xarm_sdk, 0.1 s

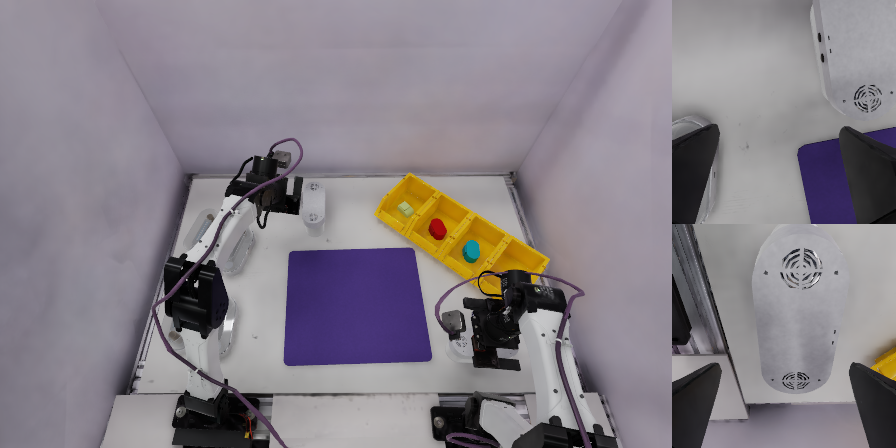R 162 -334 134, -1 17 -98, 100 1 -1, 94. L 520 199 160, 64 -10 -76, -14 -99 1, 90. Camera -83 6 989, 55 3 -84, 4 -100 -1
right.set_servo_cartesian([161.8, -333.7, 133.8, -179.7, -10.0, 90.3])
right.set_gripper_position(847)
left.set_servo_cartesian([519.5, 199.2, 159.9, 179.0, -40.6, -7.5])
left.set_gripper_position(805)

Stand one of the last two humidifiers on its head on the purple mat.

right.set_gripper_position(850)
left.set_servo_cartesian([546.6, 169.7, 166.6, 180.9, -43.9, -3.6])
left.set_gripper_position(814)
